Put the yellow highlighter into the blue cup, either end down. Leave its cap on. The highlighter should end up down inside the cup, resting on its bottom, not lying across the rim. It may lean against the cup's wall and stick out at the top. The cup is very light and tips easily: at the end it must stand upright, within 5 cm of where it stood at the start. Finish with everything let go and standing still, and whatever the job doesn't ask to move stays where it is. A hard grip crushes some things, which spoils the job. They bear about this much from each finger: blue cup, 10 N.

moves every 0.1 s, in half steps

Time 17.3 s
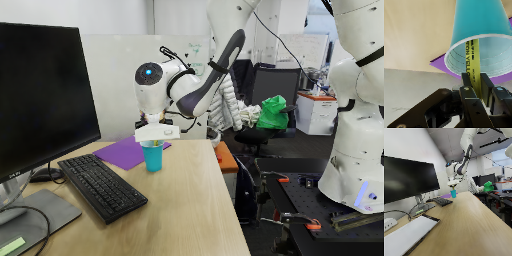C521 R465584448490575565402503483017e561460389

R473564510500498506490
R471546509500498506490
R473538508
R474526506
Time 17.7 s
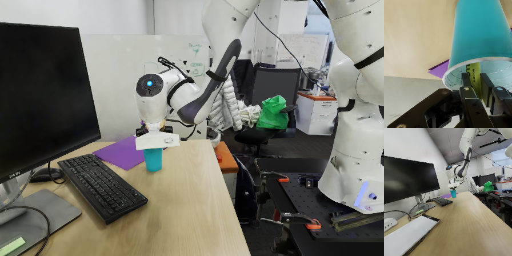C521 R465590448490575566402502482017e558463389

R474520504
R476516504
R478514505
R479514503
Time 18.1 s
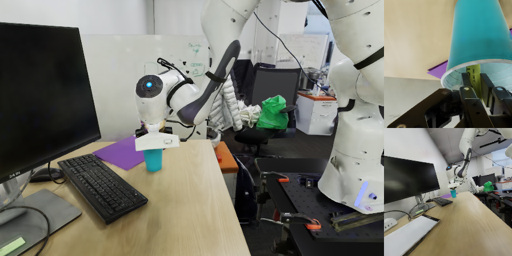C521 R464590448489575566402502482017e557464389

R479514503
R483514504
R487512503
R493506502
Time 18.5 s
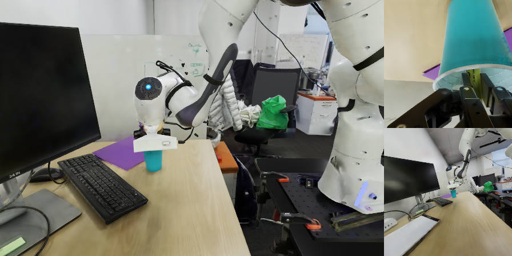C521 R462592449488575565402500482017e556466389

R496502501
hold
R502496499
R502496499
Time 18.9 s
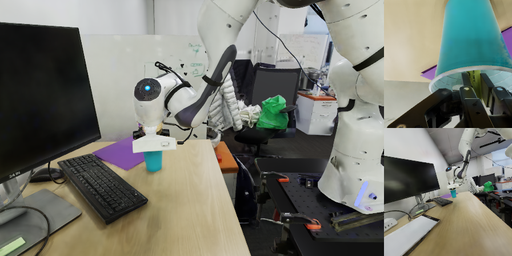C521 R461592449488574566402500482017e555466388

R504498499
R504498499
R504498499
R504498499
R504498499
R504498499
R504498499500500500514
R504498499500500500511
R504498499500500500511
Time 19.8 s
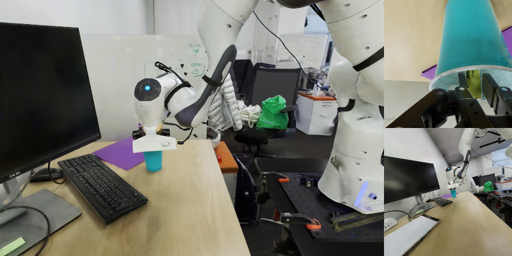C521 R461592449488574566402500482026e555466388

R505498497
R505498497
R503498497
hold
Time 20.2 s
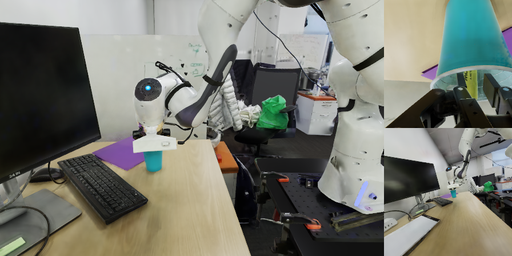C521 R461592449488574566402500482027e555466388

hold
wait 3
R500492502
R500484502
R500462500
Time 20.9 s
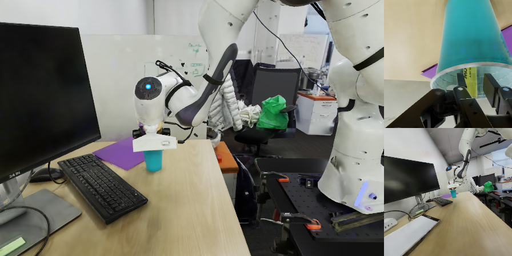C521 R461591448487574566402499482027e556465388

R503440497
R506414491
R512396486
R516390479500500492518
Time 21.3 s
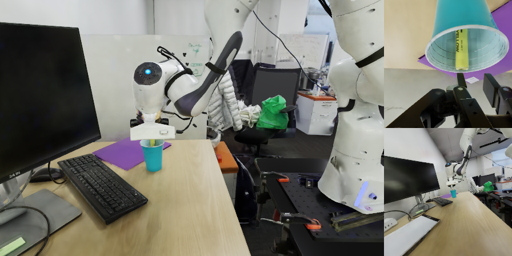C521 R460579448485574566402497481029e561460389

R520394472500502492518
R522414470498502491540
R522434470498502491540
R520464478498500491540
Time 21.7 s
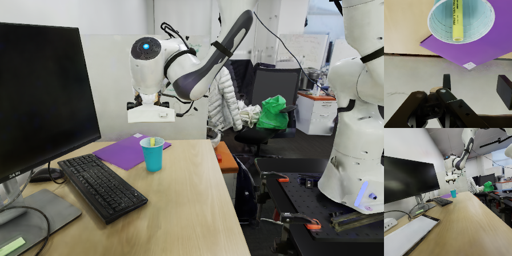C521 R460565444485573566402496481062e569454388

R518484486498500491531
R515498491498502491522
R512502495498502491514
R509502496498502491505
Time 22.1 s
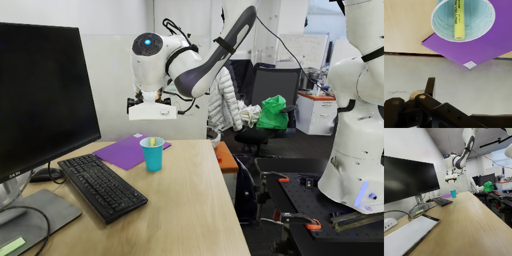C521 R462564444485574566402497481088e571453388

R507502496498502491500
R505500497500500494500
hold
R497496503
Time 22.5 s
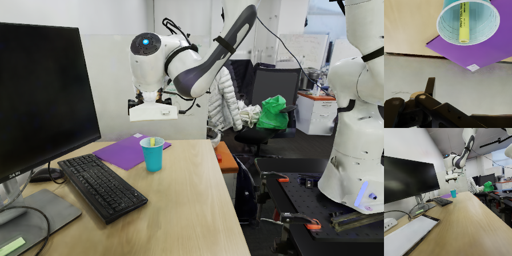C521 R463565443488574566402500482088e571453388

R497496505
R495498505
R495500503
hold
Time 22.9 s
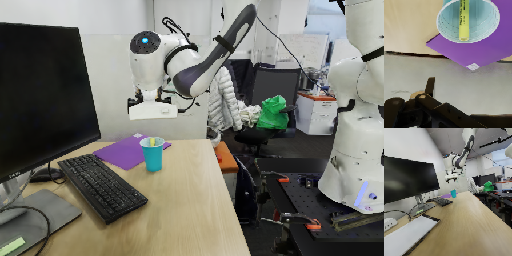C521 R463564443488574566402500482088e571452388

hold
hold
hold
hold
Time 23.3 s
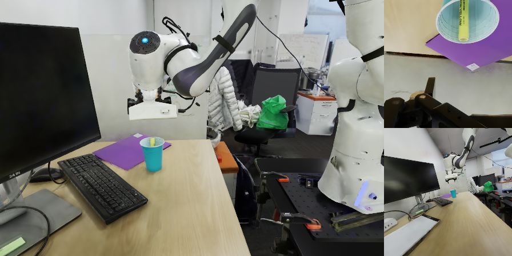C521 R463564443488574566402500481088e571452388

hold
hold
hold
hold
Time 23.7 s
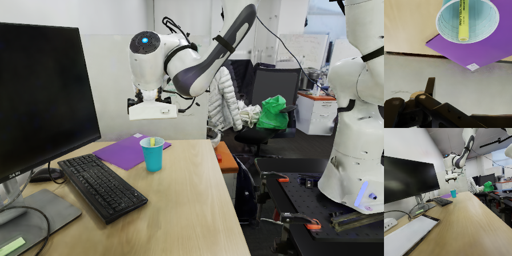C521 R463564443488574566402500481088e571453388

hold
hold
hold
hold
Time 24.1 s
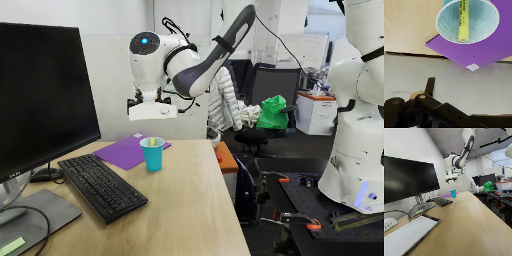C521 R463564443488574566402500481088e570453388

done
